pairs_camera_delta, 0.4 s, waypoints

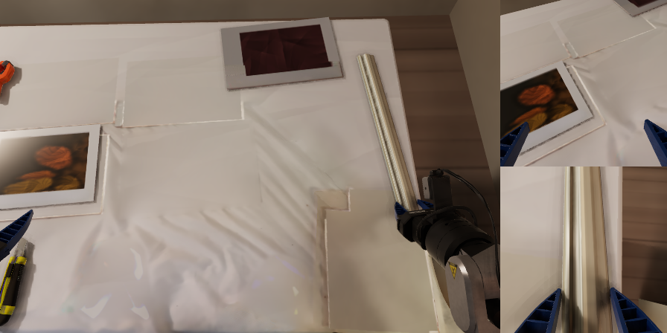R 346 87 853, -4 -29 96, 99 -11 1, 44. L -413 67 649, 33 -47 82, 93 33 -19, 102. Camera 841, -3 -40 -92

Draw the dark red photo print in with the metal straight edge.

R: position x=-5 y=-53 z=+18 rotation rx=+0.9 ry=-0.6 rz=-0.7 grip=-44
